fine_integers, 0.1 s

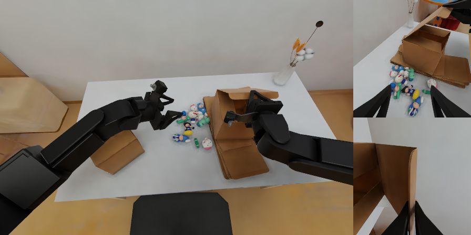R 523 -214 284, 99 -1 -14, 14 4 99, 8. L 503 30 241, 41 -80 -44, -88 -47 3, 59. Base. Camera 220 24 672, 50 0 -87, 0 -100 0
52274,-21377,28393,12830,13285,11040,789,50278,2973,24075,19552,-11529,12037,5869,0,0,0

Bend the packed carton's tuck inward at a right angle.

53660,-21359,29600,13716,14127,10379,765,50280,2948,24073,19551,-11529,12033,6000,0,0,7
